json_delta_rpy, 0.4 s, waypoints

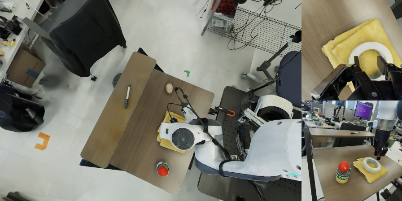R 517 67 102, -10 -19 -98, -86 52 -2, 41. Camera 643 166 949, 9 -21 -97, -92 -38 0

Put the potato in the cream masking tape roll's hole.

{"arm": {"position": {"x": 73.9, "y": -117.4, "z": -4.1}, "rotation": {"roll": 6.8, "pitch": -1.5, "yaw": 30.6}, "grip": 0.77}}
